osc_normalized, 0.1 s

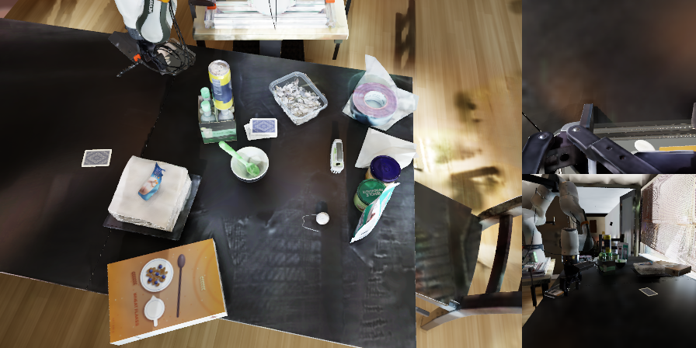R 239 -441 1, -3 0 -100, -70 -72 2, 88. Camera 1186 -33 950, -46 0 -89, -1 100 0

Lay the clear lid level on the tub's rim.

[-0.020, 0.007, 0.000, -0.003, 0.003, -0.009, -1.00]
